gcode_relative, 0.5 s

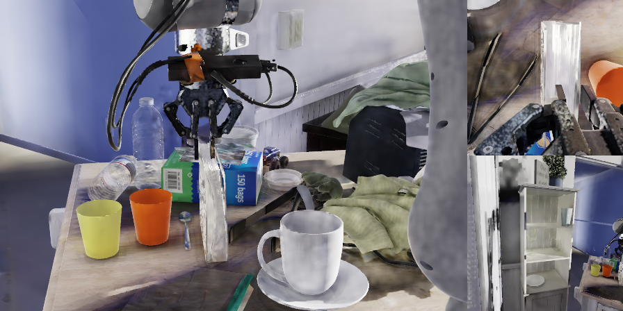R 517 -346 175, -1 0 -100, 81 58 0, 23. Camera -18 543 516, 45 -83 -32, -88 -47 0

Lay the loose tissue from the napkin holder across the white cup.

G91 G1 X-0.3 Y-0.1 Z0.3 A0.0 B0.0 C0.0 S24.2
